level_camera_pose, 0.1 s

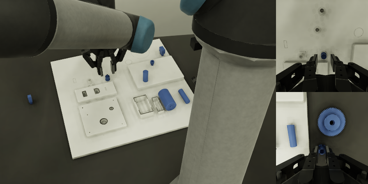R 206 682 628, 0 100 0, 95 0 32, 14. L -96 665 718, 0 100 0, 95 0 32, 29. Camera 716, 0 73 68, 100 0 0
R551671407500600500595500532014 L476666429500600500595500532029

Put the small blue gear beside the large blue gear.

R552671407501600500595499532000
